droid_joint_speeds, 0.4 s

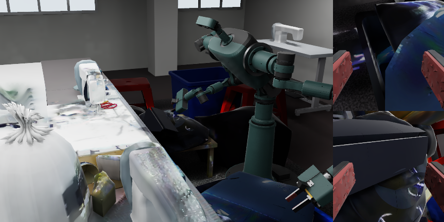R joints 111 -101 62 103 -73 -86 -141, 190 -481 -79, 33 -72 -61, -32 -69 65, 52. L joints -49 -32 44 -75 15 -49 -69, 230 801 -11, 71 -21 -67, -29 -96 0, 51. Camera 1003 1614 712, -32 -88 -34, -94 34 0

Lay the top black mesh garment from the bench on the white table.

[0.87, -0.52, 0.14, -1.80, -0.38, -0.76, 0.64, 0.41, 0.00, 0.00, 0.00, 0.00, 0.00, 0.00, 0.00, 0.40]
